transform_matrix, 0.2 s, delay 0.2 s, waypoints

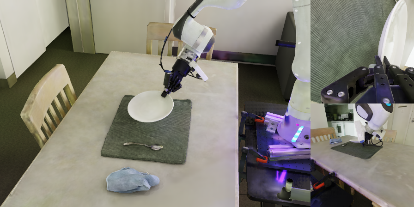R 549 -73 97, 40 64 -65, 37 54 76, 7. Camera 349 1113 892, 16 -80 -57, -98 -21 1
matrix: -0.837 0.374 0.400 0.549 0.547 0.536 0.643 -0.073 0.026 0.757 -0.653 0.097; gripper: 0.007

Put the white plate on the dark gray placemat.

matrix: -0.852 0.352 0.388 0.543 0.524 0.573 0.630 -0.043 0.000 0.740 -0.673 0.062; gripper: 0.000
